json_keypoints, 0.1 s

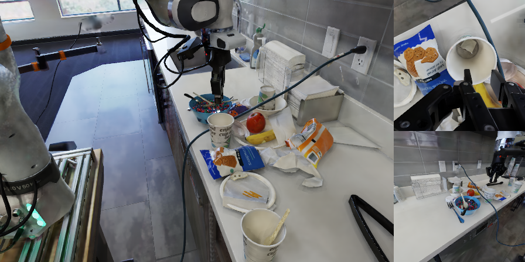R 517 175 190, 2 -1 -100, 43 90 0, 30. Camera 300 -542 560, 16 82 -55, 97 -22 -5
{"arm": {"points": [514.4, 176.7, 309.8, 506.5, 152.2, 189.9, 527.9, 197.6, 189.7]}}

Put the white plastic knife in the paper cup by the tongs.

{"arm": {"points": [519.0, 180.9, 310.0, 508.3, 158.3, 190.0, 529.5, 203.4, 190.0]}}
